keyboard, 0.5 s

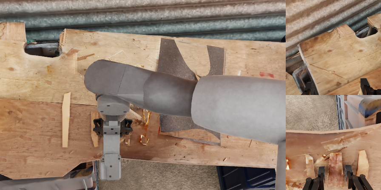R 6 829 246, 1 100 -2, -100 1 -4, 31. L -424 648 302, 33 57 76, 92 -1 -39, 72. Camera 845, 9 92 39, 100 -10 0

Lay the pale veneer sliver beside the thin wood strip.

R> d27 r27 w14 e7 x1
